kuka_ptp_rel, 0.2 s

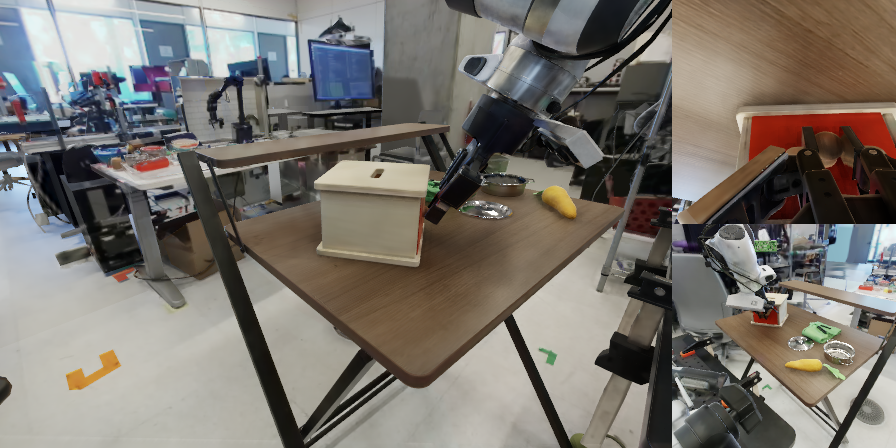R joints 23 34 -3 -119 101 175 -109, 592 149 57, 41 23 -88, -50 87 0, 23. Camera 352 560 229, 69 -61 -38, -67 -74 -3

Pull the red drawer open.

PTP_REL {A1 0.62, A2 -1.40, A3 -1.16, A4 -2.11, A5 4.72, A6 -0.77, A7 -4.76}
GRIP(0.0)
